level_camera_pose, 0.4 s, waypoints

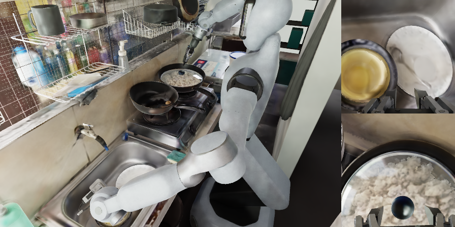R 88 534 1367, -43 90 2, 4 0 100, 64. L -192 809 544, -3 79 61, 68 -43 59, 28. Camera 998, 0 57 82, 100 0 0
R522634592457590502504500600064 L452702386497579561568457559028

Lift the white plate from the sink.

R522634592457590502504500600065 L468726404527573562535432564028
